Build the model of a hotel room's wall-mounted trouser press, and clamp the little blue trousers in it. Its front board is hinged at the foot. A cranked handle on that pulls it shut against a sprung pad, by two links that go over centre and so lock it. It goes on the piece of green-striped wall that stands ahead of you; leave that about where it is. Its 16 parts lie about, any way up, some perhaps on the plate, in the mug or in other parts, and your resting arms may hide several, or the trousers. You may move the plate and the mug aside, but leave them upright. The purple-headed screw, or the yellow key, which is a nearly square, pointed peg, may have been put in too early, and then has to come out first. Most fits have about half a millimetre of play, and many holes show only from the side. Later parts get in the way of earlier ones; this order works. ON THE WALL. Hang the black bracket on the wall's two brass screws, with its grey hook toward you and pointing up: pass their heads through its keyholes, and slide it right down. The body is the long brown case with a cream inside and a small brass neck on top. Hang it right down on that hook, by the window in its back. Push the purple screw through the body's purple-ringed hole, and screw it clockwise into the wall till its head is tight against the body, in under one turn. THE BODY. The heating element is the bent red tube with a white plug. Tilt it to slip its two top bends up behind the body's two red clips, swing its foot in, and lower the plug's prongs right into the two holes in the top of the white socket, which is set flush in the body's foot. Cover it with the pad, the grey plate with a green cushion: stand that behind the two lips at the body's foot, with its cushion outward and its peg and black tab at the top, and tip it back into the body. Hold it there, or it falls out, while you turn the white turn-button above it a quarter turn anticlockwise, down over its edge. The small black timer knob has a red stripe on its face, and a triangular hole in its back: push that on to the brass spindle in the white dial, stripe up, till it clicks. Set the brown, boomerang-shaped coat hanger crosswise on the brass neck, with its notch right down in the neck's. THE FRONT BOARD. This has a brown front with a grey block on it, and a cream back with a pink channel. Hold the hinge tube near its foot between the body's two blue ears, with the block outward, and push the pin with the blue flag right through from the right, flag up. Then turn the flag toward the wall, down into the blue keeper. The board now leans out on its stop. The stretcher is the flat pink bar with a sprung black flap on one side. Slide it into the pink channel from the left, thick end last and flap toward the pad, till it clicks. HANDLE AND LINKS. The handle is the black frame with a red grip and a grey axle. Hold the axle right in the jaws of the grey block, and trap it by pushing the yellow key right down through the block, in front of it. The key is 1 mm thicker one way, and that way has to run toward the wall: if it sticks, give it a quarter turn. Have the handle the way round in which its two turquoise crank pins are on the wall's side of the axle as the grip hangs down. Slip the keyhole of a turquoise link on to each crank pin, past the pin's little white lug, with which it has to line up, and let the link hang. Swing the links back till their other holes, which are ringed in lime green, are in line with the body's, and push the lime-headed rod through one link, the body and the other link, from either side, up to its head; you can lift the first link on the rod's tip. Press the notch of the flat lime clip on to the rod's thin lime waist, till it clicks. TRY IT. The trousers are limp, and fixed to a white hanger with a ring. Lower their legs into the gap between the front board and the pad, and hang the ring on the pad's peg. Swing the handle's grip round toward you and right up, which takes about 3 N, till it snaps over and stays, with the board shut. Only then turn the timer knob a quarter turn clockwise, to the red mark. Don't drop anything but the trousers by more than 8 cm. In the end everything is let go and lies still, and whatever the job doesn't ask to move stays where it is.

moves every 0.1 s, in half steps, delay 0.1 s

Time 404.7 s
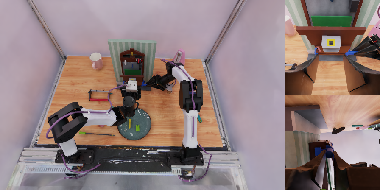C560 R513708388430571495498491400015 L490682372502503600600501498054

R500500500506500496516
R506506494504498492500
R507508488501498490500
R507506488501498490500
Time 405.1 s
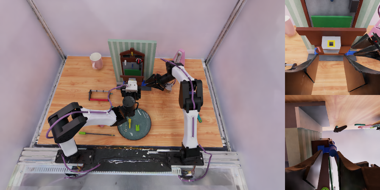C560 R512708390428570498497494400031 L490682372502503600600501498054

R507504488502498492500
R506500494502498492500
R504498496502498494500
R502502496
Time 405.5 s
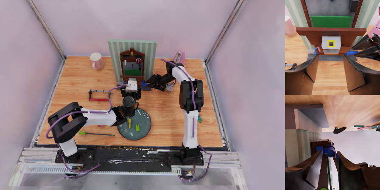C560 R513708389430571499497495400031 L490682372502503600600501498054

R500502496
R500500496
R498498496
R498498498
